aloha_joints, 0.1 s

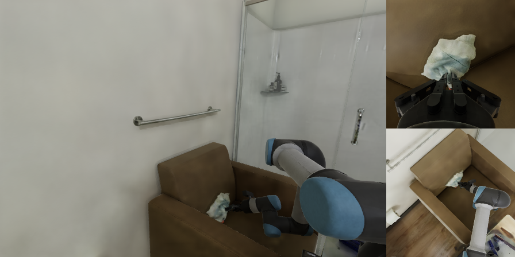R joints -239 5 80 -208 -36 -13, 609 -365 -290, 86 13 -49, -18 -83 -53, 10. Camera 150 542 448, 62 -75 -23, -77 -64 2
[-4.167, 0.080, 1.391, -3.636, -0.634, -0.218, 0.11]

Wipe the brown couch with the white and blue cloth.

[-4.202, -0.156, 1.649, -3.569, -0.752, -0.484, 0.00]
